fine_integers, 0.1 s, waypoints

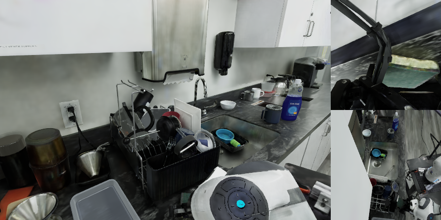R 401 197 158, 40 -48 -78, 76 65 -1, 88. Camera 244 552 622, 55 -76 -35, -81 -58 -1
40096,19719,15809,10489,22819,-3761,8780

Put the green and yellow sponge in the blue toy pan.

40134,19945,16381,10734,22856,-3677,8780
